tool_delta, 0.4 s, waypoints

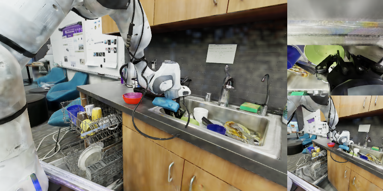R 189 351 731, 19 96 19, -72 0 69, 32. Camera 296, 1 27 96, 100 -3 0

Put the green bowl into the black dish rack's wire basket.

R498501501500499500499
